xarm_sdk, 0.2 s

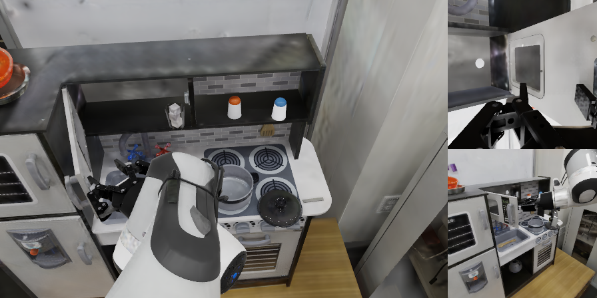R 623 142 299, 80 57 -20, -58 81 2, 56. Camera 142 0 858, 66 -13 -74, -18 -98 0
arm.set_servo_cartesian([623.4, 142.0, 299.2, 174.3, 78.4, -150.2])
arm.set_gripper_position(535)

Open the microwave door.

arm.set_servo_cartesian([611.2, 151.2, 295.5, 178.7, 76.9, -146.8])
arm.set_gripper_position(532)
